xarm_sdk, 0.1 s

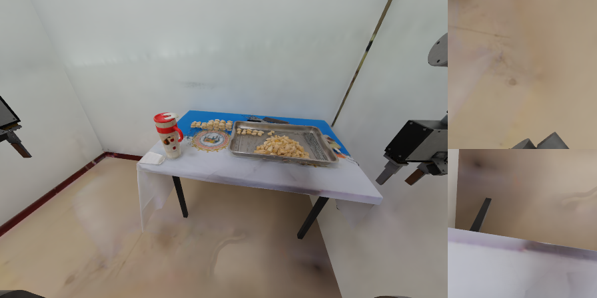R 410 -462 252, 1 2 -100, -1 100 2, 74. L 415 539 304, -2 -1 -100, -100 0 2, 74. Base. Head 0 36. Camera 129 1 556, 81 0 -59, 0 -100 0
right.set_servo_cartesian([409.8, -462.2, 252.3, 178.7, 0.9, -179.6])
right.set_gripper_position(850)
left.set_servo_cartesian([415.3, 538.9, 303.8, 178.8, -0.8, -89.8])
left.set_gripper_position(850)
base.move(0.0, 0.0, 0.0)
head.move(0.0, 35.5)

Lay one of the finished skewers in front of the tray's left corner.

right.set_servo_cartesian([409.7, -462.2, 252.4, 178.7, 0.8, -179.6])
base.move(6.7, 7.4, 0.6)
